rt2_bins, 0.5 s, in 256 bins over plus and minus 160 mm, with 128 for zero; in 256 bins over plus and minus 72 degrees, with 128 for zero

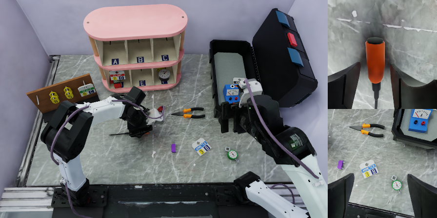R 201 -233 283, 80 17 -57, 20 -98 0, 79. L 277 88 17, 3 -41 -91, -99 -11 2, 43. Camera -185 13 961, 52 -3 -85, -2 -100 2

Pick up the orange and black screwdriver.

0 128 128 128 128 128 128 22 128 127 127 128 128 128 255
